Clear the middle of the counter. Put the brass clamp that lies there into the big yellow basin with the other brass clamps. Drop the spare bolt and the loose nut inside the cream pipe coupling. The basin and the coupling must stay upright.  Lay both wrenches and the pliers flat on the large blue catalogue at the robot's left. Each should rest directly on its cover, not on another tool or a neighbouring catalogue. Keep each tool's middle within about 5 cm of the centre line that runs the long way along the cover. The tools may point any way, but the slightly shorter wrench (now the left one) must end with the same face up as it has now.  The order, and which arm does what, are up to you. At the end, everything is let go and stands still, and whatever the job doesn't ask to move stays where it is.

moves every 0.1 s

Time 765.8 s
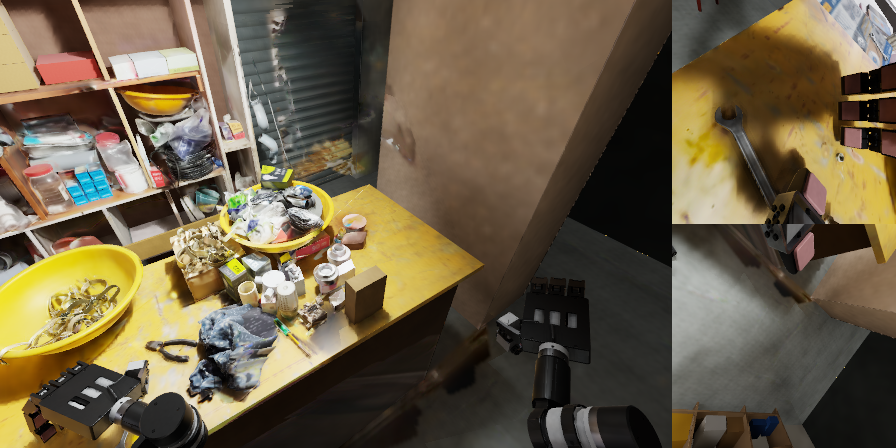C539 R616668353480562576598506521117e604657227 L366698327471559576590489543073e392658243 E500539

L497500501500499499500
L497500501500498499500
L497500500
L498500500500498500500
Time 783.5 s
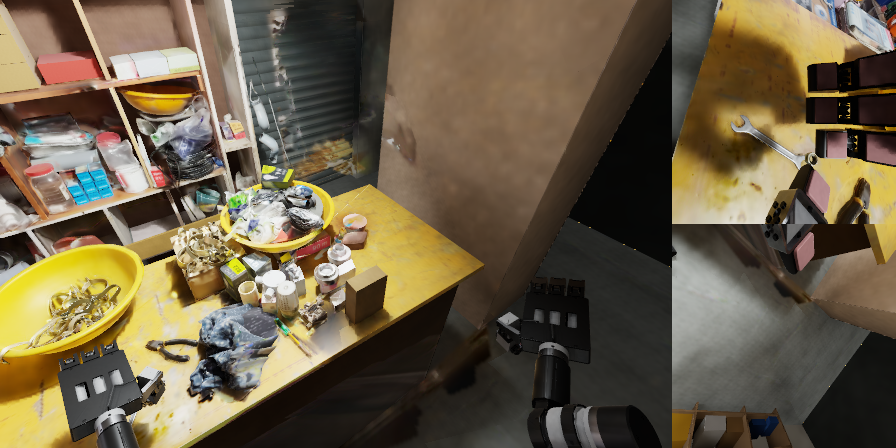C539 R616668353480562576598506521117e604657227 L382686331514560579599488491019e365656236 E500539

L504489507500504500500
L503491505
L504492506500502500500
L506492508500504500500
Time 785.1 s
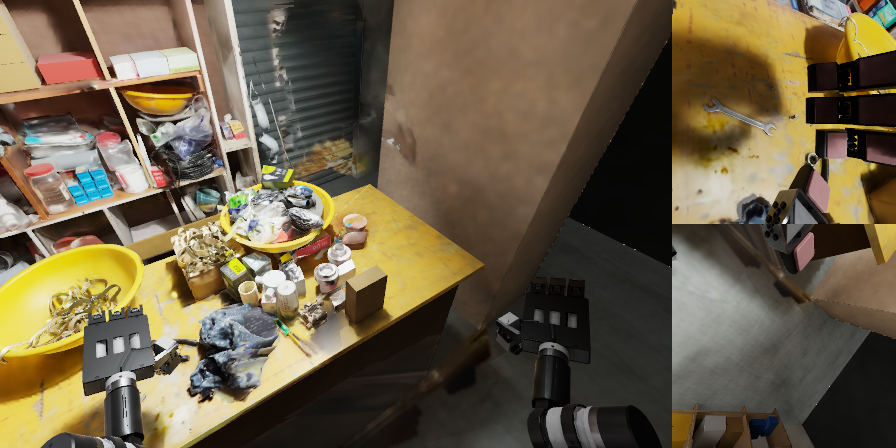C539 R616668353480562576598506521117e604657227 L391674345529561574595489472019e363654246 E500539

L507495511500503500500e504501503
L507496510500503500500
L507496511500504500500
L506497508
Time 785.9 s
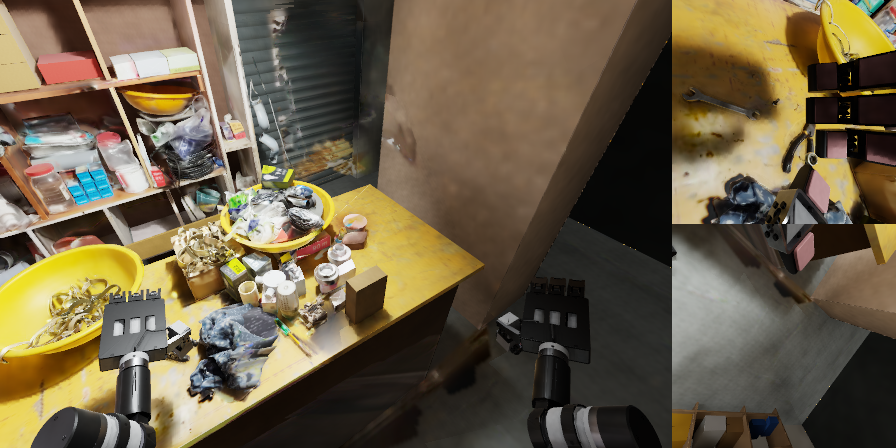C539 R616668353480562576598506521117e604657227 L397671354536561571592489463019e364653252 E500539

L508497511500504500500
L505498508
L505498509500502500500
L508499511500504501500
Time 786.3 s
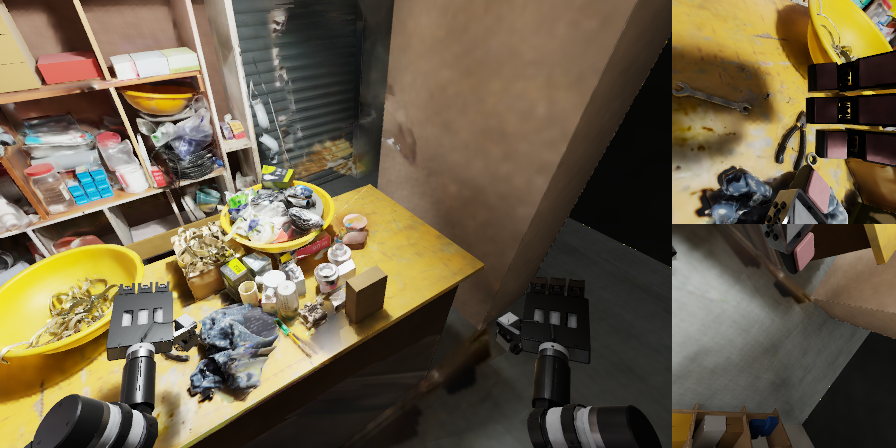C539 R616668353480562576598506521117e604657227 L400670358539561569590489459019e363653255 E500539

L507499511500504501500
L507498511500503500500
L508498511500503500500
L506499508
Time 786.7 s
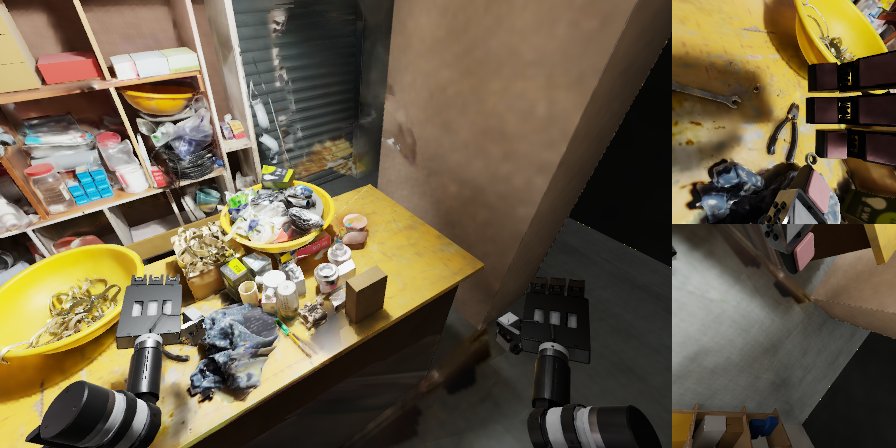C539 R616668353480562576598506521117e604657227 L403669363542561567588489455019e363651258 E500539

L506499509500503500500
L508499511500504500500
L507499511500503500500
L507499511500503500500
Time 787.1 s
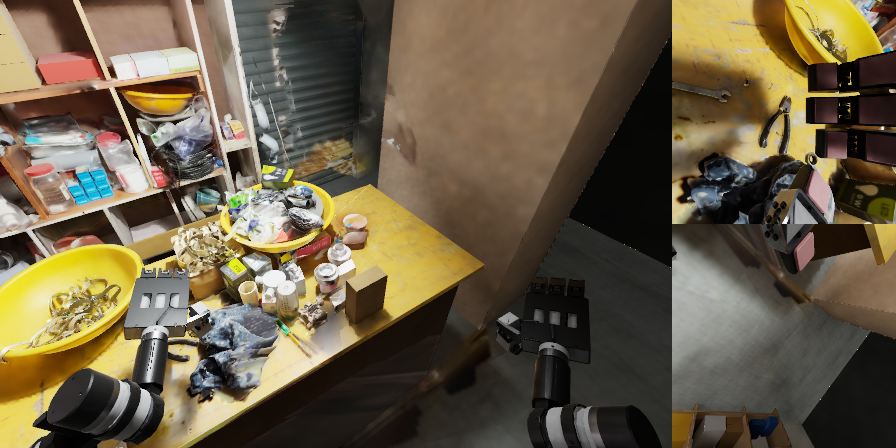C539 R616668353480562576598506521117e604657227 L406669368545561565586489450019e363650261 E500539

L507499511500503500500
L506500508500503500500
L506500508500503500500
L507500511500503501500
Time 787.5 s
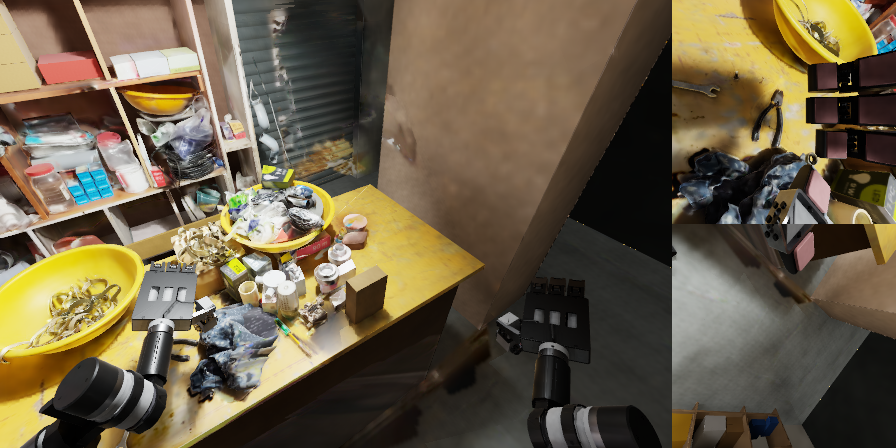C539 R616668353480562576598506521117e604657227 L409669372548562562584489446019e363649264 E500539

L508500511500503501500
L508500511500503500500
L507500511500504500500
L506500508500503500500
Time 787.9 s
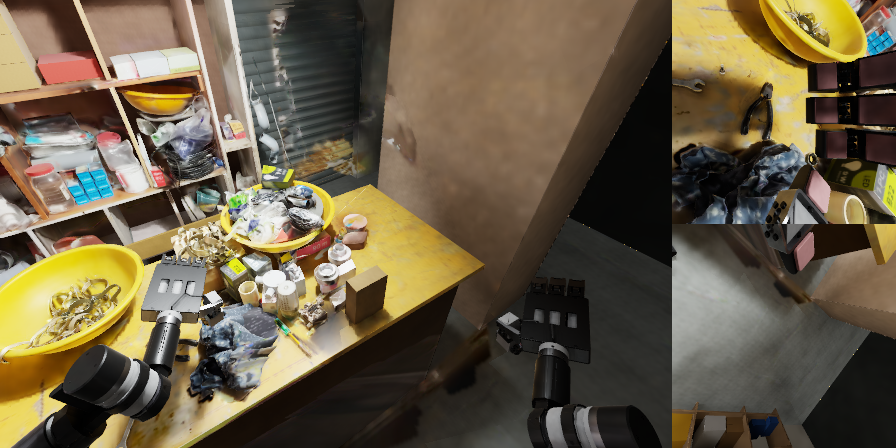C539 R616668353480562576598506521117e604657227 L413669377551562560581490442019e363648268 E500539

L505500509500502500500
L507500511500503500500
L508500511500503500500
L508501511500504500500
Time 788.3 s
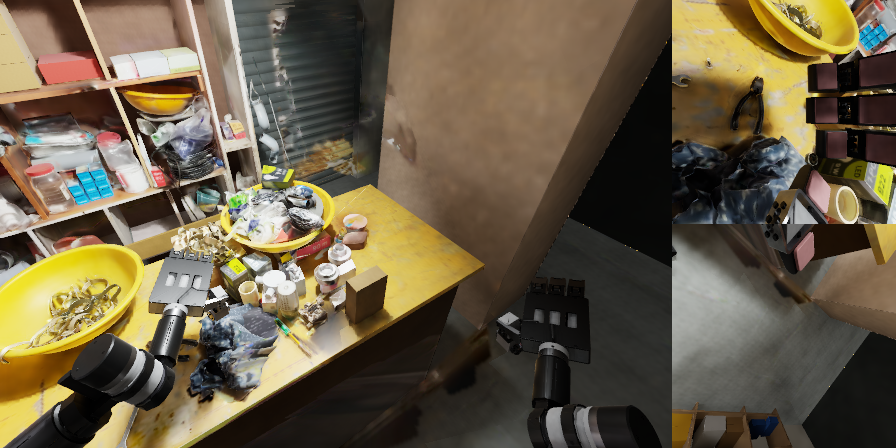C539 R616668353480562576598506521117e604657227 L416669381554562557578490438019e364646271 E500539

L508500511500504500500
L505500508
L505501508501502500500
L507501511500504501500
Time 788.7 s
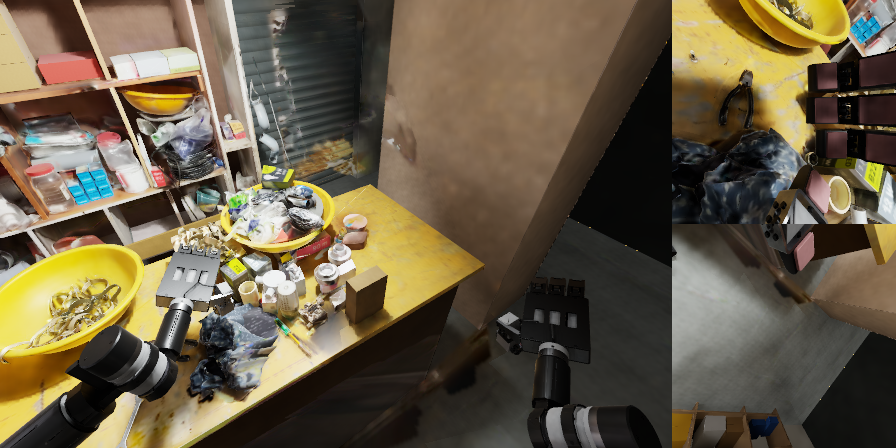C539 R616668353480562576598506521117e604657227 L419669385556562555575490434019e364645274 E500539

L507501511500504501500
L508500511500503500500
L507501511500503500500
L506500509
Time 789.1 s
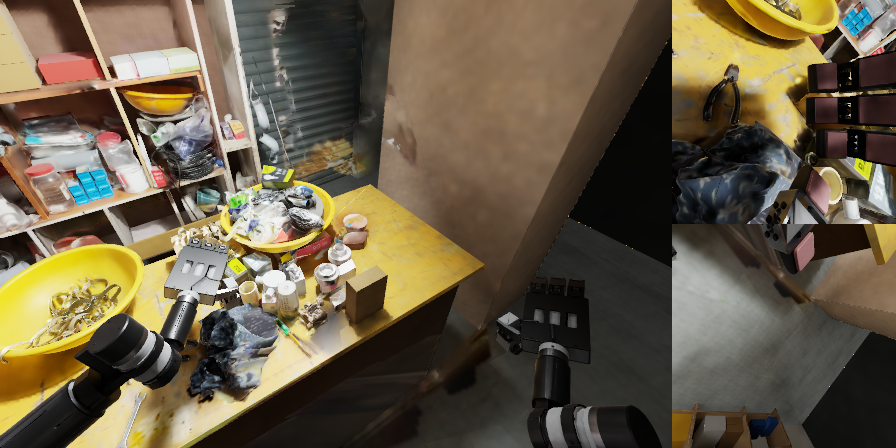C539 R616668353480562576598506521117e604657227 L422669390559562552572490431019e364643277 E500539

L506501508500502500500
L508501510500504500500
L507501511500504501500
L507501511500503501500
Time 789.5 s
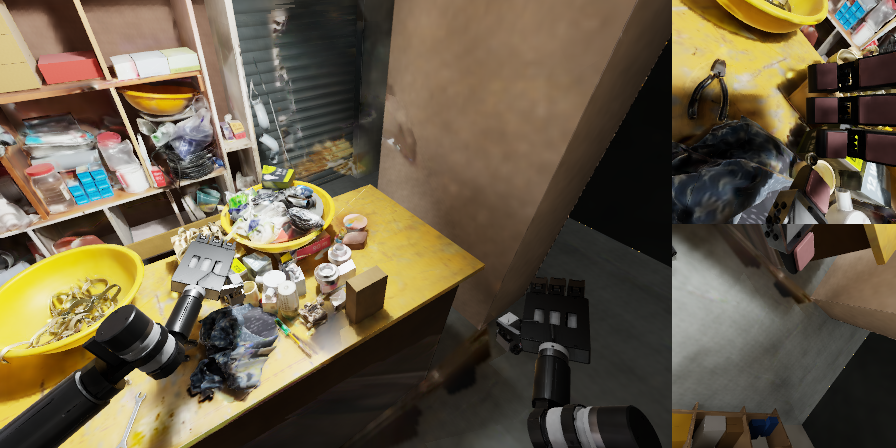C539 R616668353480562576598506521117e604657227 L425670395561562549568491427019e365641280 E500539

L508501512500503500500
L506501509500503500500
L505501508500503500500
L506501509500503500500
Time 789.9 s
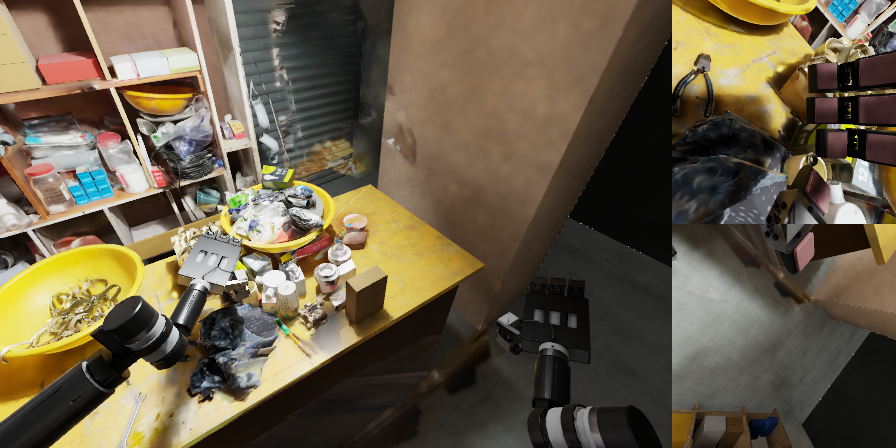C539 R616668353480562576598506521117e604657227 L428670399563562546564491424019e366640283 E500539

L506501509500503500500
L506501509
L505501508500502500500e507501501
L505501507e505501500
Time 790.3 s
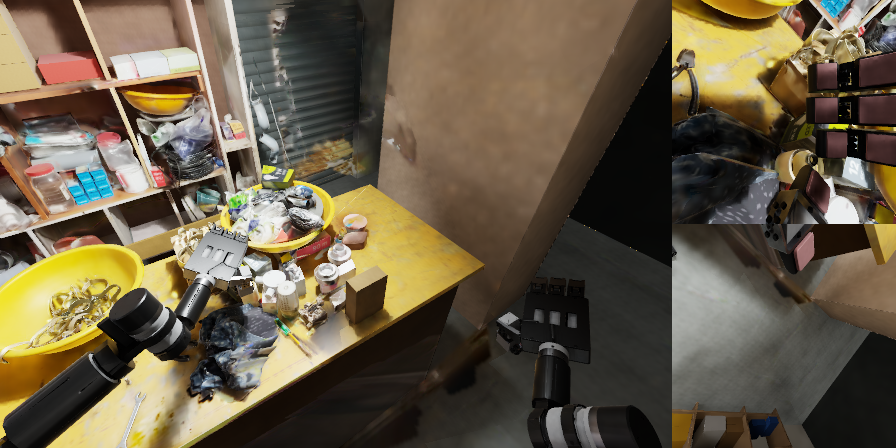C539 R616668353480562576598506521117e604657227 L430670403565562544562491422019e367639285 E500539

L504502506500502500500
L504501505
L502501504
L503501504500501500500
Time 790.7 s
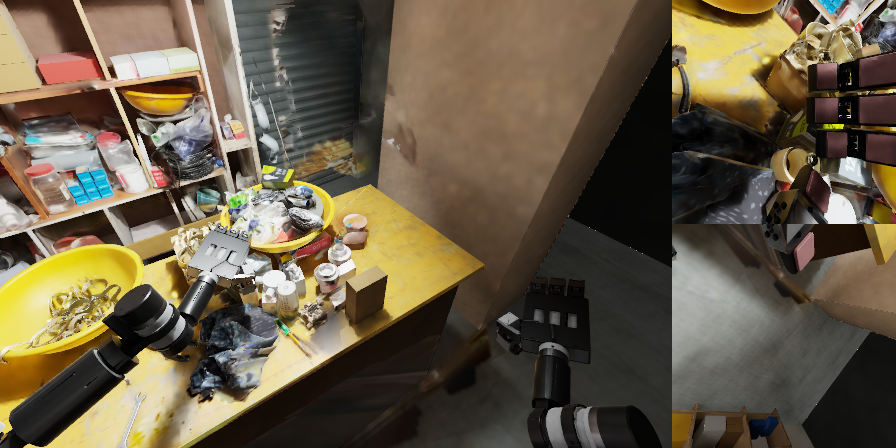C539 R616668353480562576598506521117e604657227 L432671405566562542560491420019e368638286 E500539

L503501504500502500500
L503500504
L502500503
L502501503500501500500e504503498
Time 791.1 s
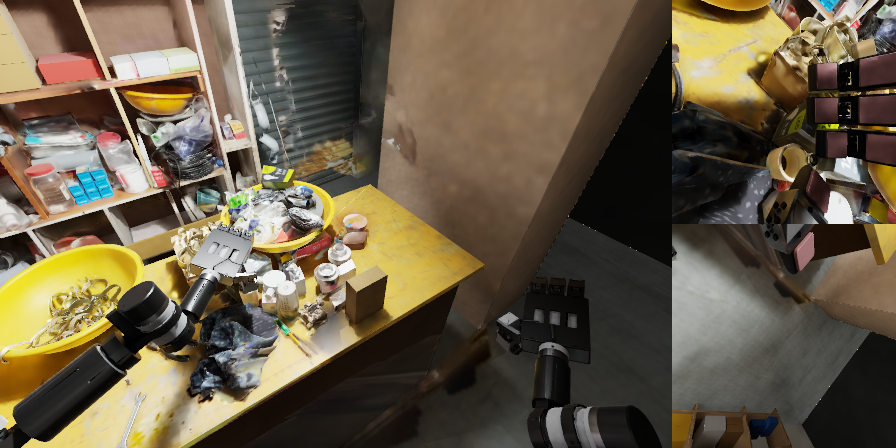C539 R616668353480562576598506521117e604657227 L433671407566563541558491419019e369637287 E500539

L502501503e503503498
L501501502500501500500
L501501502
L501501502
